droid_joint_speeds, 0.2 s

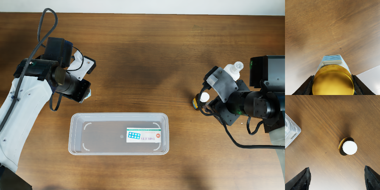R joints 0 83 79 -68 -17 -42, 318 -200 209, 30 29 -91, 72 -69 1, 61. L joints -6 103 83 -60 4 20, 370 205 120, 16 -10 -98, -41 -91 2, 41. Camera 152 -1 790, 29 1 -96, 2 -100 0

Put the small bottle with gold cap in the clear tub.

[-0.25, 0.16, 0.12, 0.02, -0.07, -0.11, 0.42, -0.20, -0.18, -0.01, -0.16, -0.10, -0.40, 0.72]
